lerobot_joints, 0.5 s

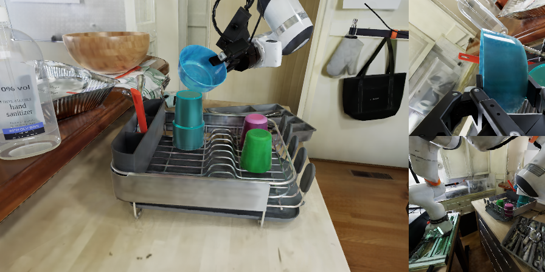R joints -26 27 4 -105 83 95 98, 670 2 255, 37 92 -11, 56 -32 -77, 49. Camera 422 630 405, 33 -83 -44, -92 -39 4
{"j1.pos": -26.3, "j2.pos": 27.0, "j3.pos": 4.1, "j4.pos": -105.3, "j5.pos": 82.5, "j6.pos": 95.2, "j7.pos": 97.8, "grip.pos": 57}

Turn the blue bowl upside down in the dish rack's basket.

{"j1.pos": -19.1, "j2.pos": 13.6, "j3.pos": 8.2, "j4.pos": -122.1, "j5.pos": 85.7, "j6.pos": 116.1, "j7.pos": 32.5, "grip.pos": 11}
